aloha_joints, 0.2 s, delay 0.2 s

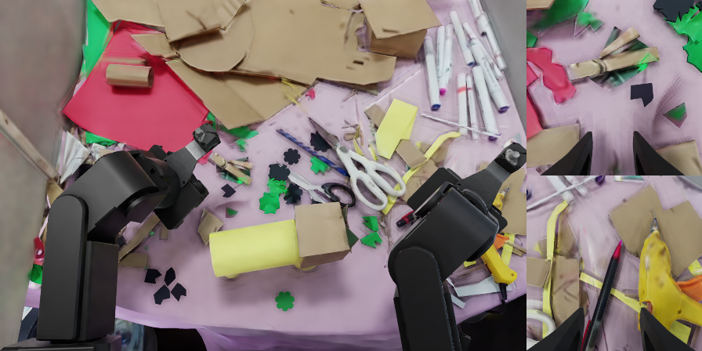R joints -23 -1 9 -85 22 -53 82, 491 -258 75, 43 -44 -79, -72 -69 -1, 41. L joints 30 -3 -1 69 15 -50 -75, 527 119 30, 32 -38 -87, -76 -64 0, 30. Camera 288 38 657, 38 -3 -92, -1 -100 3
[0.527, -0.057, -0.016, 1.210, 0.254, -0.870, -1.308, 0.30, -0.394, -0.020, 0.160, -1.492, 0.382, -0.920, 1.433, 0.41]

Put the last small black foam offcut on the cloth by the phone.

[0.559, -0.020, -0.060, 1.158, 0.223, -0.879, -1.317, 0.31, -0.394, -0.020, 0.160, -1.492, 0.382, -0.920, 1.433, 0.42]
